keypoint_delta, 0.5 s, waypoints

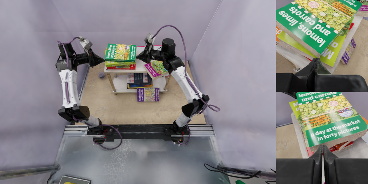R -4 510 546, -93 10 36, 36 -4 93, 0. L -231 526 536, 82 22 52, 55 -6 -83, 0. Camera 952, -1 87 49, 100 1 0

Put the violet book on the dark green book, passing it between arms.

R528504496505509514507509513 L475489492490504514488502512
